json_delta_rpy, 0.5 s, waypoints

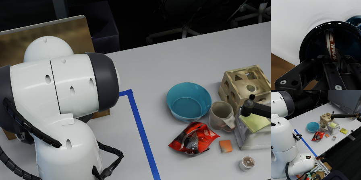R 409 22 72, -1 0 -100, -54 84 0, 17. Camera -249 -48 1129, 59 -18 -79, -29 -96 0

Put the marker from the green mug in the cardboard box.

{"arm": {"position": {"x": 27.6, "y": 15.4, "z": 135.1}, "rotation": {"roll": -0.2, "pitch": 0.4, "yaw": -0.4}, "grip": 0.00}}
